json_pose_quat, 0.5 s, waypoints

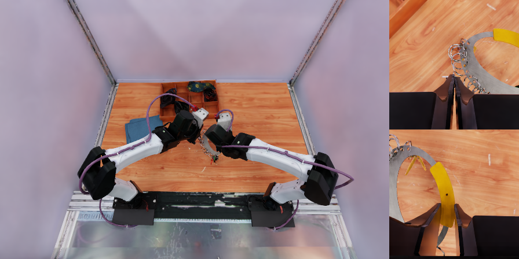R 240 -88 143, 71 5 -70, 15 -99 8, 18. L 280 17 148, 56 -57 -60, -69 -72 4, 3. Camera -167 19 944, 51 2 -86, 1 -100 -1
{"right": {"position": [0.240, -0.088, 0.143], "rotation": [0.008, 0.919, 0.083, 0.385], "gripper": 0.018}, "left": {"position": [0.280, 0.017, 0.148], "rotation": [0.184, 0.832, -0.326, 0.410], "gripper": 0.003}}

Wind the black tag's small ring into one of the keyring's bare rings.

{"right": {"position": [0.237, -0.085, 0.142], "rotation": [0.002, 0.921, 0.089, 0.379], "gripper": 0.000}, "left": {"position": [0.281, 0.022, 0.142], "rotation": [0.177, 0.831, -0.329, 0.412], "gripper": 0.000}}
